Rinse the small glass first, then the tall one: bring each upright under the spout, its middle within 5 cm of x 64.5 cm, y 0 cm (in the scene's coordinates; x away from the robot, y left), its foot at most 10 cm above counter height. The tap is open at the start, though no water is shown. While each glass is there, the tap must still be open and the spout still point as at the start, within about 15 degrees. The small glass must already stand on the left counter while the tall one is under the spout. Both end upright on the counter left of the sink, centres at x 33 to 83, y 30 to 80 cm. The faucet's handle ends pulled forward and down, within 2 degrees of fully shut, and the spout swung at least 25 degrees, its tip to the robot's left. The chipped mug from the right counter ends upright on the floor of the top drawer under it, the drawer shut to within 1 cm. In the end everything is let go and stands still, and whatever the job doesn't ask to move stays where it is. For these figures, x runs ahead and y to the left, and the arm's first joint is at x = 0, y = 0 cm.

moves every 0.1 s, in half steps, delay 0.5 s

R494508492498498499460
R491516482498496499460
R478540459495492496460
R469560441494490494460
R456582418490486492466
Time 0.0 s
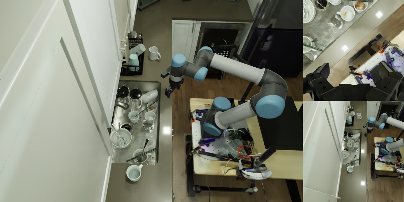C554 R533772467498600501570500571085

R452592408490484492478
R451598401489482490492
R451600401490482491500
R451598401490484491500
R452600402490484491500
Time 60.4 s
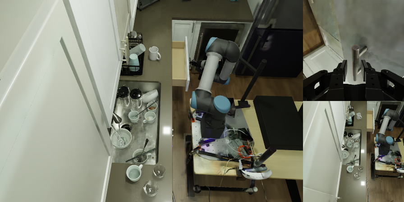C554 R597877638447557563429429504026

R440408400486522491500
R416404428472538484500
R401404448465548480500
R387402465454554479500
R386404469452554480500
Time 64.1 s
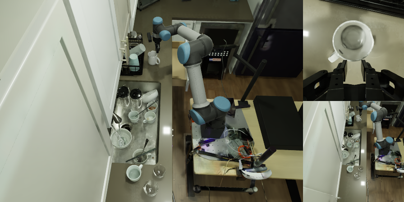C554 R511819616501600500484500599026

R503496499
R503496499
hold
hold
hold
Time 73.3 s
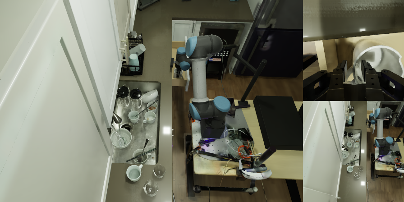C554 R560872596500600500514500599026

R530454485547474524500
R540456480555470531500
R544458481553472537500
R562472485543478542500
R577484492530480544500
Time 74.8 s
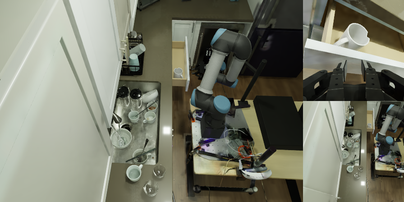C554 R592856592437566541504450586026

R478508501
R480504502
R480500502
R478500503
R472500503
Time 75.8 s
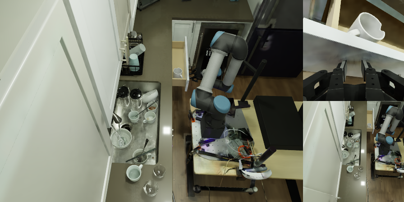C554 R585872593435564541505450586026

R420500505
R418500505
R423500504
R427500505
R437500505
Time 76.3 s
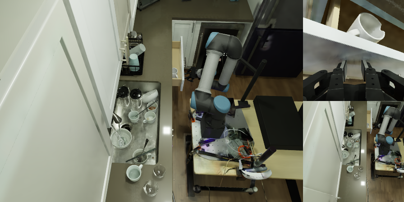C554 R573872594435564541505450586026

R444500505
R455500502
R463500503
R474500502
R478500501
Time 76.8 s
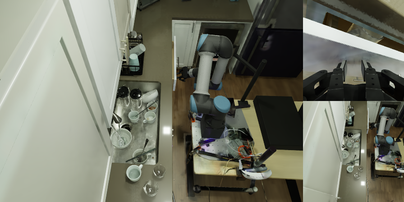C554 R556872595435564541505450587026

R485500501
R489500501
R493500502
R496500501
hold
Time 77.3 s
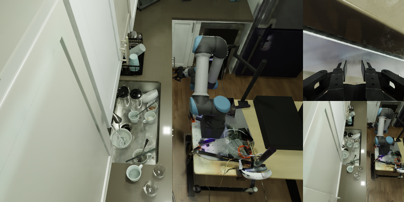C554 R547872595435564541505450587026

hold
hold
R510492495501500498540
R521484488501500498540
R552466471500500500540
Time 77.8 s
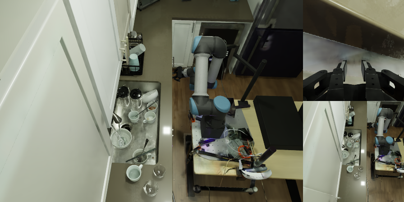C554 R546872595435564541505450587026

R573452459500500500540
R583444454500502500533
R575448458500502500522
R554462470500500500510
R536474480
R516488490
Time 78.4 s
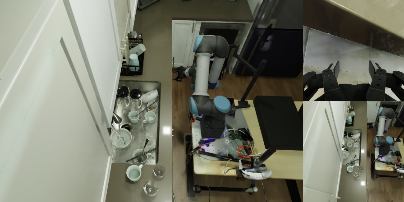C554 R551869592435564540504450587057

R508492496
R503496499
R501496498
hold
hold
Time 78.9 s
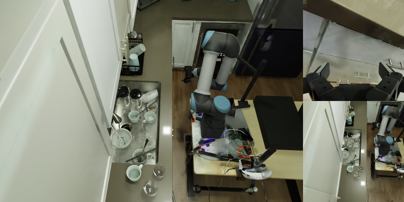C554 R564861585435565540504450587084

hold
hold
hold
hold
hold
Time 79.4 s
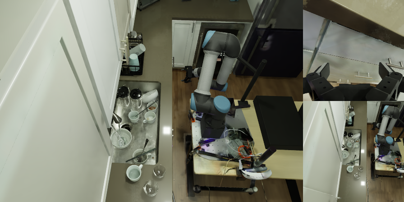C554 R565860585435565541504450587084

hold
hold
hold
hold
hold
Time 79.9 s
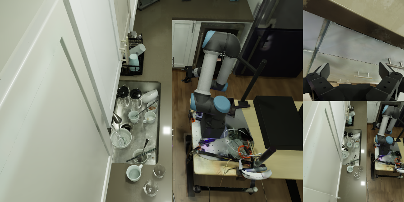C554 R565860584435565541504450587084

hold
hold
hold
hold
hold
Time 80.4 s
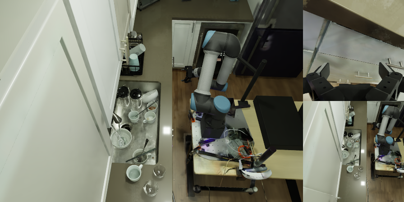C554 R565860584435565541504450586084

done
